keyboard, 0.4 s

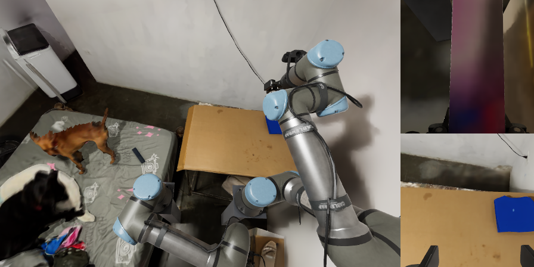R 342 552 561, 4 88 47, 100 -1 -5, 88. L 303 1507 -78, 5 96 27, 98 1 -22, 48. Camera 1874, 1 85 53, 100 -1 0

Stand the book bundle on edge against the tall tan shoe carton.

L> d1 f8 x39
